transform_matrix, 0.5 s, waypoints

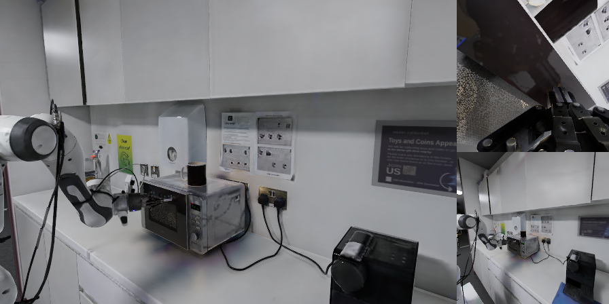R 639 82 225, 83 -56 1, -37 -54 76, 2. Camera -102 -756 579, 81 57 -14, 58 -82 0
matrix: 0.419 -0.371 0.829 0.639 0.629 -0.540 -0.560 0.082 0.655 0.755 0.007 0.225; gripper: 0.002

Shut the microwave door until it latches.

matrix: 0.432 -0.332 0.838 0.654 0.639 -0.543 -0.544 0.083 0.636 0.771 -0.023 0.217
